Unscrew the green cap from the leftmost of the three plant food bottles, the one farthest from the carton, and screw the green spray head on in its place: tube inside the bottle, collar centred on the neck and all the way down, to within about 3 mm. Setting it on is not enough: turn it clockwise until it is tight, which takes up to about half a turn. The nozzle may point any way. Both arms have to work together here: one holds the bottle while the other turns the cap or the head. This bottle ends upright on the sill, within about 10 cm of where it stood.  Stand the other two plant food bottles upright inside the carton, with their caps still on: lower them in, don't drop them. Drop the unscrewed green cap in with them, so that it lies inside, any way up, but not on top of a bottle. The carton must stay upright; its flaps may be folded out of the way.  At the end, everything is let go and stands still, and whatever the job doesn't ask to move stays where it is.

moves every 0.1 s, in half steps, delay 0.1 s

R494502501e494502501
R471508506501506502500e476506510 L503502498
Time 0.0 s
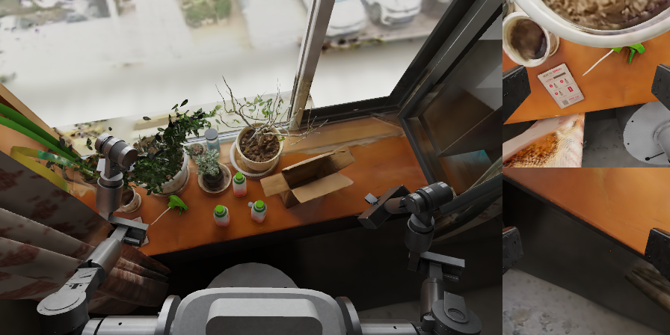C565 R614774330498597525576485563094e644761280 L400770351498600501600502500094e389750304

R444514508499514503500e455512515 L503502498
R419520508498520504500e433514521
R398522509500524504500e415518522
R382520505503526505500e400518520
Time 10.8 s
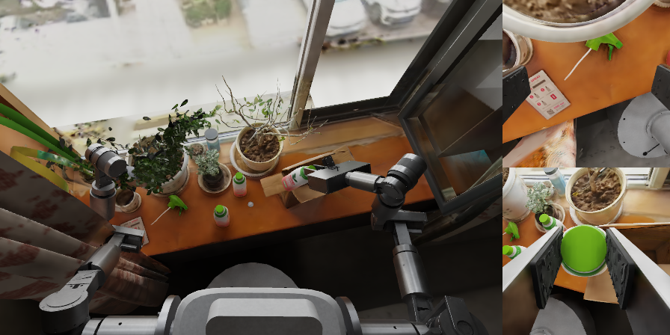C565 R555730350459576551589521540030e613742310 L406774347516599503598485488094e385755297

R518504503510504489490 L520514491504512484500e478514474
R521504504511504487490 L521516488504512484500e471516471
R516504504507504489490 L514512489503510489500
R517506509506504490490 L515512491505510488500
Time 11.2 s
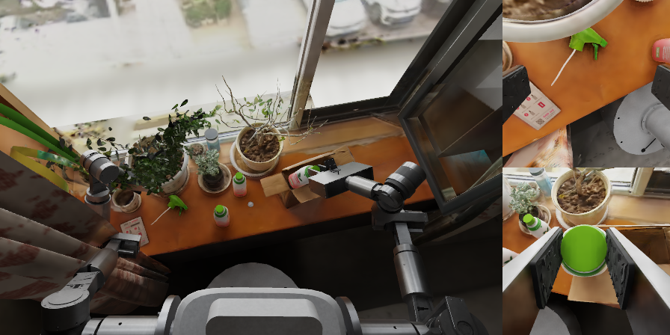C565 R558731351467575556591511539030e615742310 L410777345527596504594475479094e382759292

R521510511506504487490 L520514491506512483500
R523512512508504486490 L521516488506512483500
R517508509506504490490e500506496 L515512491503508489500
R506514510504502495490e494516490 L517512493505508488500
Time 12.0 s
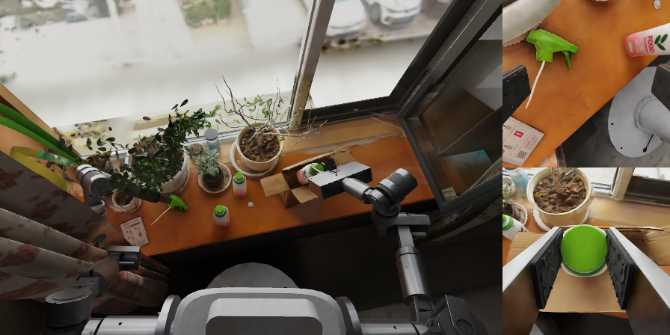C565 R562737355475575562593501536030e617746307 L418782341546588507583460462094e382766281

R506524510e495526480 L521514492509510488500
R507526512e493528476 L522514490509510488500
R505524509 L518514492509510488500
R506524510499502498490 L519514493509510488500
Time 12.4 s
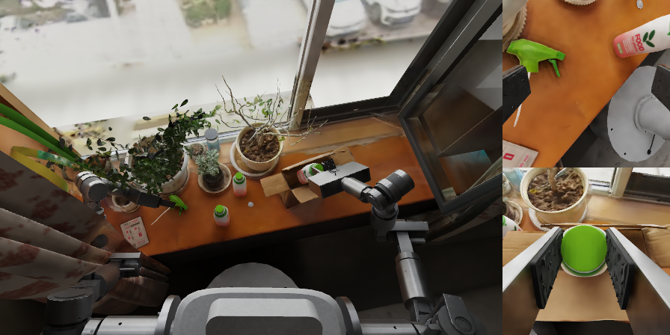C565 R563743358475575561593501536030e619751302 L423785340556583509575455452094e383770275

R507524512 L521514492512508488500e519520470
R507524512497500499490 L521514492512508488500e525520467
R507522512 L521512492510508489500
R507520512496500498490 L519512493512508488500
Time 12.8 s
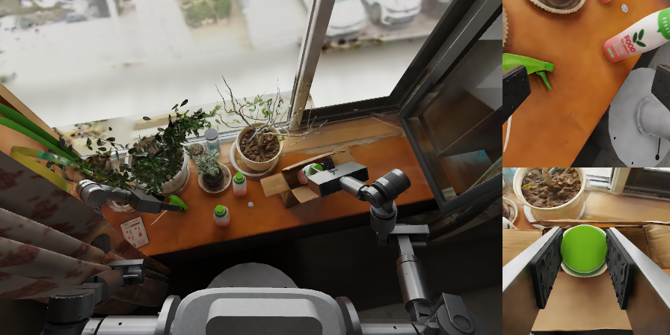C565 R565748360476576560593501536030e620754300 L427788338563577512568453443094e385773268

R507522512495500496490e495510491 L519514493514508489500
R508522514495500499490e494510490 L521514492513508490500
R505522513495500499490 L519512493511506491500
R506522515495500499490 L519512493513506490500e525514471
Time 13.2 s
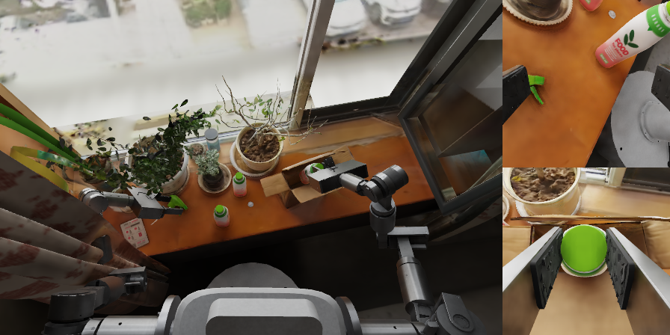C565 R567753363478579557594500535030e620755298 L431791337569570515560454435094e388776261

R508522514495500499490 L520514495514508489500e527514470
R508522514494500497490 L522514494514508489500
R508520514494500497490 L518512494513506490500
R508520514494500497490 L519512496513506490500
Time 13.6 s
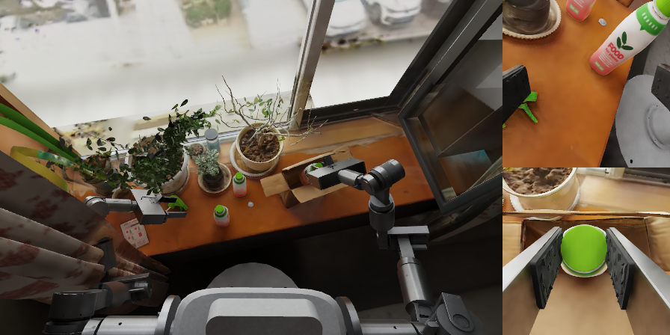C565 R568757366479582554593501536030e621755298 L436793336576563518553458426094e392779255

R510522513494500497490 L520512495514506489500
R510522513495500499490 L522514494514506489500
R509520511495500499490e494506494 L519512496511506491500e524506481
R509522511495500499490e492506495 L519512496513506490500e523506484
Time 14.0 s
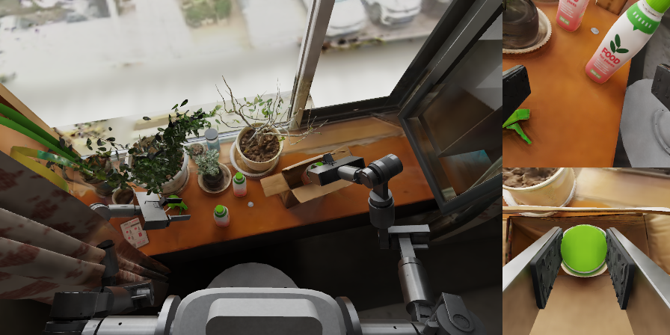C565 R571762369481585550594500535030e622755298 L440796335581555521546462420094e394780249

R508524509496500498490 L520512498515506491500
R508524509496500498490 L520514495514506489500
R508522509495500499490 L519510496513506490500
R510522508 L517510497511508491500
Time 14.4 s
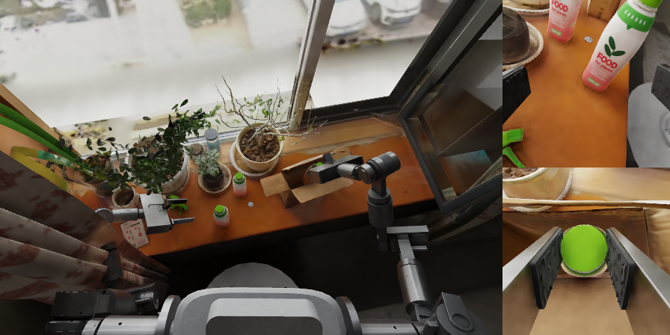C565 R572767371482586547594501535030e621756297 L444798335586546522539469414094e398781246

R510524508496500498490 L519512496513508490500
R510526506 L520512498514508489500
R509522507496500498490 L517512497513506490500
R506524506 L518512499513506490500e514502501
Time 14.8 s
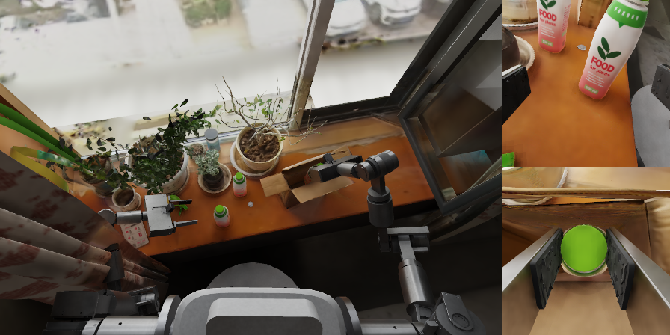C565 R574772372483588544594501535030e623757295 L448801334590538521532476408094e399782245

R508524505497498499490 L520512498513508490500e513500506
R509526504 L520512498513508490500
R510524506497500499490 L518510499513508490500
R506512503 L509506499506504494500
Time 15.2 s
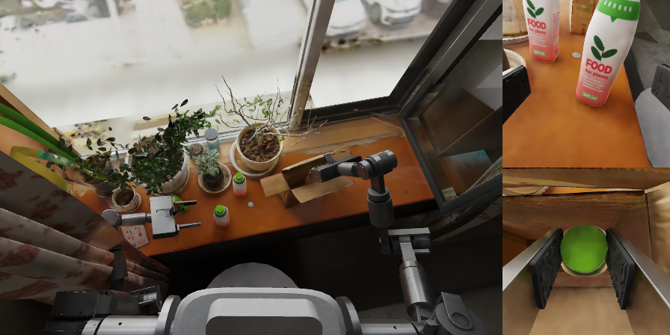C565 R576777373483589543593500536030e624758294 L452804333594529519525483405094e401782245

R504512502 L507504500506504494500
R504516502 L512508500508506493500
R505518504497500499490 L512508500508506493500
R505516504 L512506500509506495500
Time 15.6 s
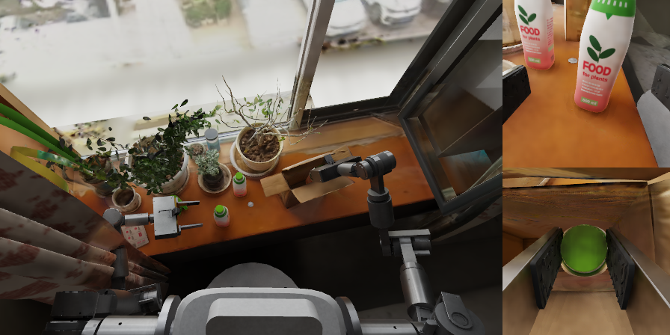C565 R577781374484589542594501535030e624759293 L454805333596524517520487403094e401782246

R504514502 L511506498509504495500
R504512502499500498490 L509506499506504494500
R503510501 L507504500504504495500
R501508502 L505504501505504497500
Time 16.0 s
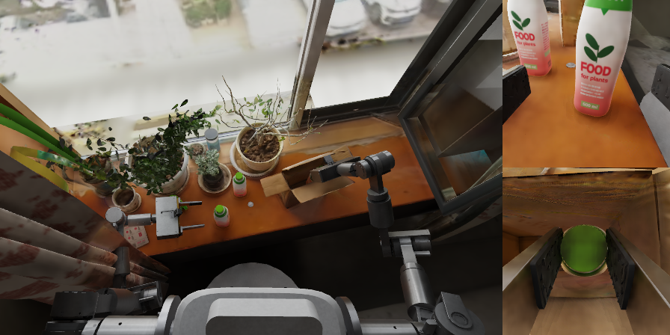C565 R577783374484590541593501536030e625760292 L456807333597519515517491402094e401781248

R501510502 L506504499505504497500
R500510500 L506504499504502495500
R500508500497500499490 L506504499504502495500
R501506502 L505502501
